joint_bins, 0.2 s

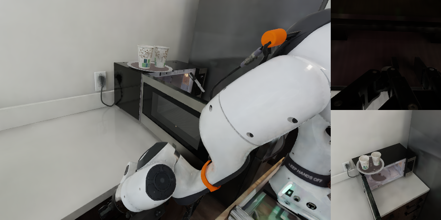R joints 98 59 -39 -113 -39 180 106, 350 541 -66, 56 11 -82, -19 98 0, 28. Camera -18 664 489, 70 -58 -42, -59 -80 12

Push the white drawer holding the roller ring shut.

129 129 127 128 127 128 130 81
